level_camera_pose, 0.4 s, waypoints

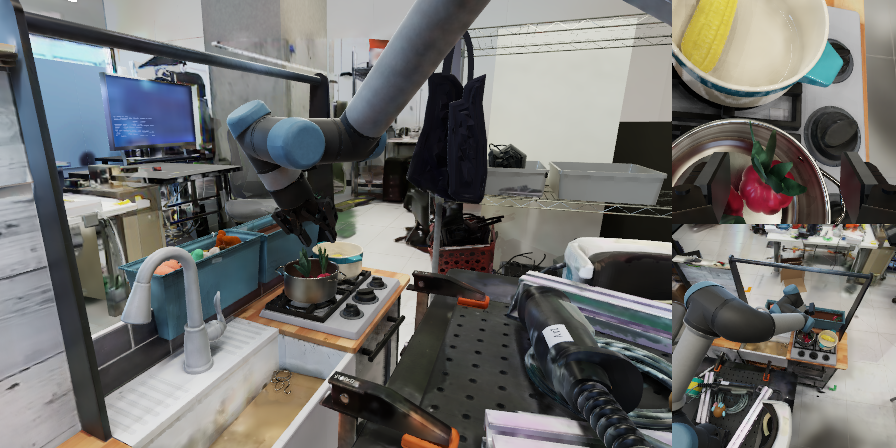R -37 232 792, 40 85 34, 89 -26 -38, 52. Camera 502, 0 25 97, 100 0 0
R491558448540585534589474462052

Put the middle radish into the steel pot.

R491540432526593527592485465052
